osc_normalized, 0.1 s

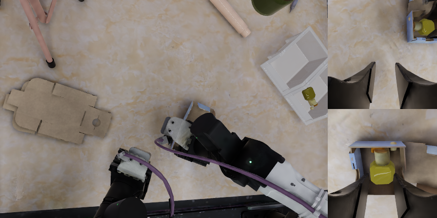R 240 -47 27, 9 26 -96, 93 -38 -1, 40. L 206 105 67, 68 -47 -56, -36 -88 31, 34. Camera 302 199 703, 5 -24 -97, -1 -97 24

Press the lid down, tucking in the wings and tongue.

[0.022, 0.001, 0.049, -0.002, 0.009, -0.065, 0.15, 0.000, 0.000, 0.000, 0.000, 0.000, 0.000, 0.26]
